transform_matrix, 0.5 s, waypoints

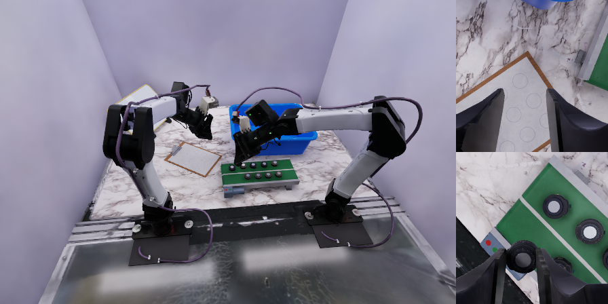R 184 22 138, 28 64 -72, 67 -67 -33, 28. L 324 134 157, 29 -73 -62, -91 -40 5, 39. Camera -386 112 710, 73 -6 -68, -8 -100 0
right matrix: 0.688 0.671 0.278 0.184 0.392 -0.665 0.635 0.022 0.611 -0.328 -0.720 0.138; gripper: 0.028
left matrix: 0.285 -0.914 0.288 0.324 -0.553 -0.402 -0.730 0.134 0.783 0.048 -0.620 0.157; gripper: 0.039

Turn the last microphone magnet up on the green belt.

right matrix: 0.549 0.762 0.342 0.168 0.620 -0.646 0.445 0.029 0.560 -0.032 -0.828 0.106; gripper: 0.015
left matrix: 0.454 -0.836 0.307 0.330 -0.653 -0.547 -0.524 0.176 0.606 0.037 -0.795 0.113; gripper: 0.040
